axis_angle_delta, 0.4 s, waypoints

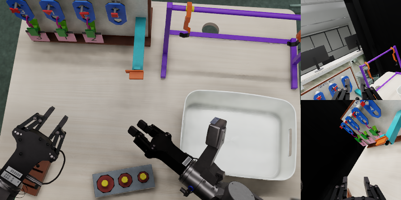R 297 48 155, 58 81 -4, 53 -42 -74, 34. L 269 186 338, 79 -56 26, -47 -82 -33, 21. Camera 124 9 975, 28 2 -96, 7 -100 0

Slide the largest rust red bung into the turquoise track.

right position: -5.9 1.3 -2.0; rotation: -0.58 -0.51 0.63 25.9; gripper: 3.5
left position: 0.0 0.0 0.0; rotation: 0.22 -0.95 0.22 0.1; gripper: 2.2
